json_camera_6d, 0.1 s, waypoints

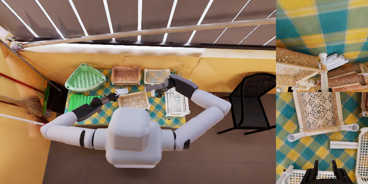R 159 16 1175, -22 31 93, -2 -95 31, 31. L -186 29 1252, 51 -25 82, -69 -69 21, 16. Camera 1309, 1 -31 -95
{"right": {"position": [0.159, 0.016, 1.175], "rotation": [-0.974, -0.051, -0.219, -0.020, -0.951, 0.310], "gripper": 0.031}, "left": {"position": [-0.186, 0.029, 1.252], "rotation": [-0.518, 0.676, 0.524, -0.688, -0.693, 0.214], "gripper": 0.016}}

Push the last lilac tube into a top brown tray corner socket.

{"right": {"position": [0.159, 0.017, 1.174], "rotation": [-0.974, -0.040, -0.221, -0.030, -0.952, 0.304], "gripper": 0.032}, "left": {"position": [-0.187, 0.035, 1.256], "rotation": [-0.522, 0.682, 0.513, -0.691, -0.690, 0.215], "gripper": 0.000}}
